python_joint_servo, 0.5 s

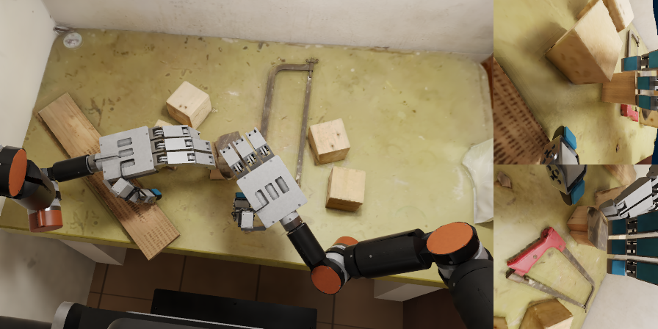R joints -48 92 141 64 -76 -81 -52, 421 2 112, 38 15 -91, -91 -10 -39, 57, tips -102 -58 141, -112 -130 143, -84 -145 139, -58 -161 136. L joints -5 90 100 -90 -109 -108 -3, 421 178 55, 13 -24 -96, 73 -63 25, 116, tips -102 47 144, -148 192 135, -118 207 134, -71 192 140. Camera 62 -55 1167, 35 4 -93, 12 -99 0
right.servo_j([-0.840, 1.613, 2.466, 1.112, -1.321, -1.413, -0.901])
right.gripper.move(0.057)
right.move_thumb(-0.102, -0.058, 0.141)
right.move_index(-0.112, -0.130, 0.143)
right.move_middle(-0.084, -0.145, 0.139)
right.move_ring(-0.058, -0.161, 0.136)
left.servo_j([-0.080, 1.574, 1.749, -1.569, -1.908, -1.878, -0.051])
left.gripper.move(0.116)
left.move_thumb(-0.102, 0.047, 0.144)
left.move_index(-0.148, 0.192, 0.135)
left.move_middle(-0.118, 0.207, 0.134)
left.move_ring(-0.071, 0.192, 0.140)

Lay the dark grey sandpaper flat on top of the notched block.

right.servo_j([-0.818, 1.562, 2.443, 1.259, -1.316, -1.463, -0.985])
right.gripper.move(0.060)
right.move_index(-0.112, -0.129, 0.142)
right.move_middle(-0.084, -0.144, 0.139)
right.move_ring(-0.057, -0.161, 0.136)
left.gripper.move(0.114)
left.move_thumb(-0.102, 0.048, 0.144)
left.move_ring(-0.070, 0.191, 0.140)
